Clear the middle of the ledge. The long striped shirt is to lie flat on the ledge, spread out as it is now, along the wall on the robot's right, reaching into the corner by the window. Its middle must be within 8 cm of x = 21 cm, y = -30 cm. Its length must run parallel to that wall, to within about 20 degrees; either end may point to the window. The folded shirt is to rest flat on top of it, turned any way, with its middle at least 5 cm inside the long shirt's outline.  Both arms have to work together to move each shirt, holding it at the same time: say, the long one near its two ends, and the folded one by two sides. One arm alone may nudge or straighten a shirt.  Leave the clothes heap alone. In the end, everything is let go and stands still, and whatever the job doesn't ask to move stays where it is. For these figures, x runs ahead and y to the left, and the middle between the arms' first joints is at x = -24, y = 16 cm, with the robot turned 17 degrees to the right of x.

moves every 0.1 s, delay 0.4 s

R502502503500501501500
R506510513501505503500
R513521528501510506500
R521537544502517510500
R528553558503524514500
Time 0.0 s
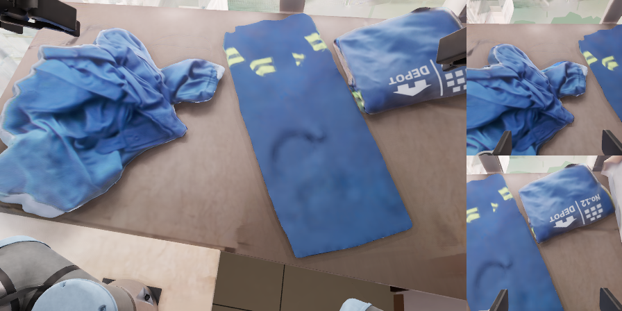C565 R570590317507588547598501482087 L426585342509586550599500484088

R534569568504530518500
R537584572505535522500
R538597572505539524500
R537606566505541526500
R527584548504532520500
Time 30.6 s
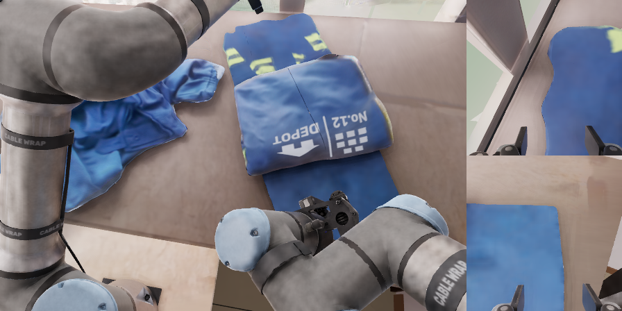C565 R539668281558580516525501403060 L502668444533594508525500403060

hold
hold
hold
hold
hold
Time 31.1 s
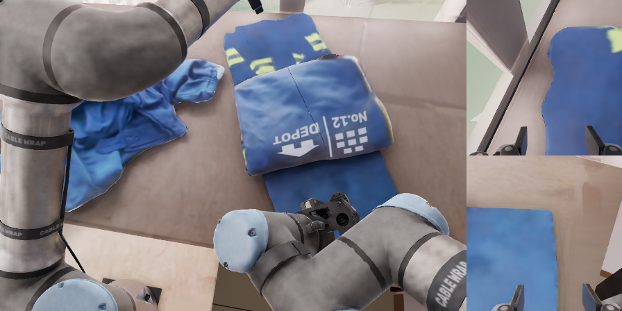C565 R540667280560579515525499403060 L502668444533594508525500403060

R500506500 L500506500
R500512500 L501512499
R501518500 L501518499
R502523499 L502523499
R502525498 L503526499
R503525498 L503526499
R503526498 L504526499
R503526498 L503527499
R503525498 L503526499
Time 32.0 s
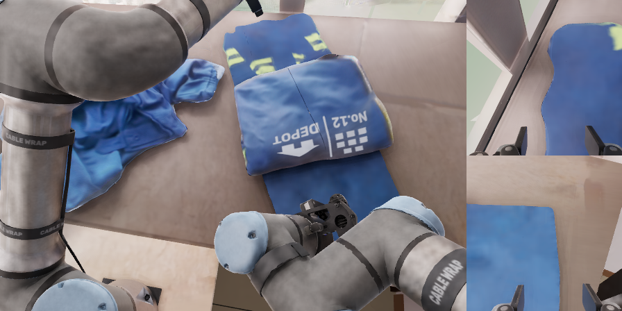C565 R540670280560579516525500403060 L502671444533594508525500403060

R502520499 L503521499
R502518499 L502520500
R502517499 L502519500
R502517499 L502519500
R502517499 L501519499
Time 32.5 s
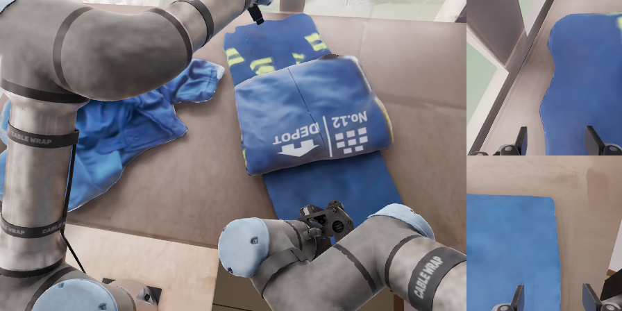C565 R541677280560579516525500403060 L502678444533594508525500403060

R501515499 L501516499
R501514499 L501515499
R501513499 L501514499
R501511499 L501512500
R501510499500501500492 L501511500500501500492
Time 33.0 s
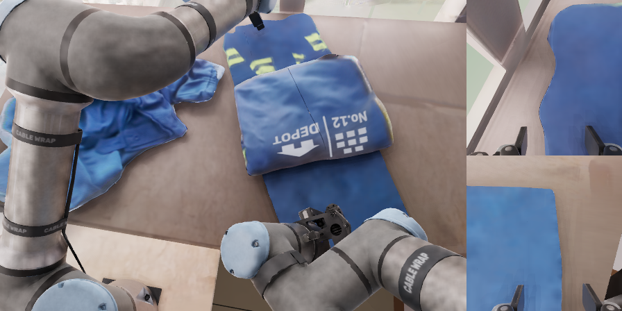C565 R541682280560579516525500403060 L503683444533594508525500403060

R501509499500501500492 L501510500500501500492
R501507499500500500460 L501508499500501500460
R502505498499500500460 L501506499500500500460
R502504498499500500460 L501505499500500500460
R502502498499500500460 L501505499500500500460
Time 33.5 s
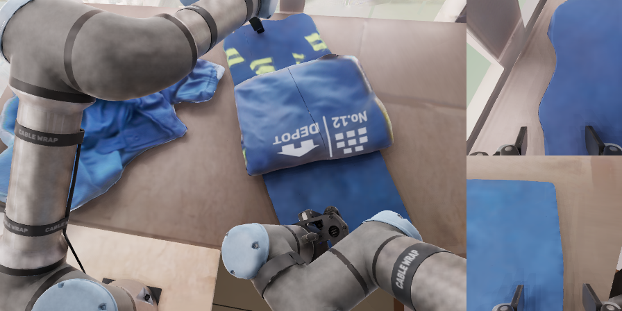C565 R541686280560579516525500403060 L503686444533594508525500403060

R502502498499500500460 L501504499500500500462
R501502498499500500474 L501504499500500500477
R501502498499500500485 L500504499499500500486
R501502498499500500487 L500504499499500500488
R501501498499500500490 L501503499499500500492
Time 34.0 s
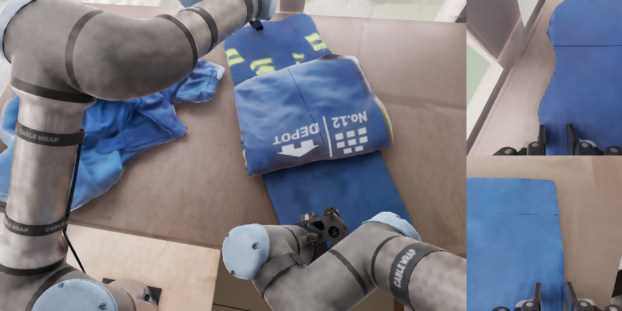C565 R541687280560579516525501403020 L503687444533594509525500403019

R501501499500500500490 L501503499499500500492
R501501499500500500490 L500502500500500500492
hold
hold
hold
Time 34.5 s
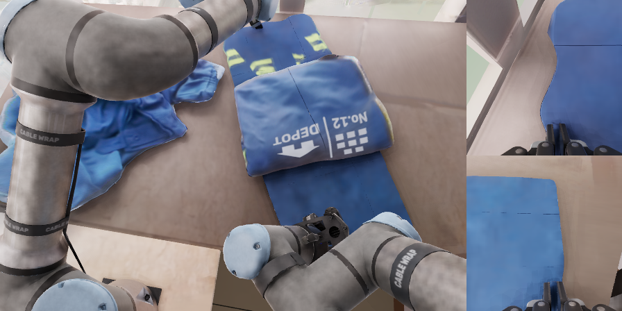C565 R541687280559579515525500403010 L503688444533594508525500403009

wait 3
R500496499 L500498500
R500493500 L500494499
R500487500 L500488499
R499482501 L500482498
R499483502 L500482499
R499486503 L500484500
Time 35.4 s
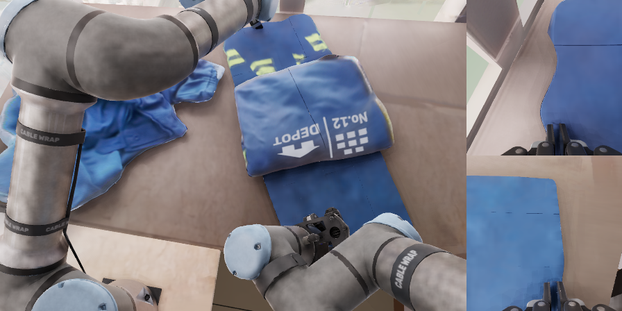C565 R541687280559579516525500403009 L503688444533594508525500403009

R499491503 L501488500
R499494503 L501491500
R499496503 L501494500
R499497503 L501495500
R498497503 L501497500
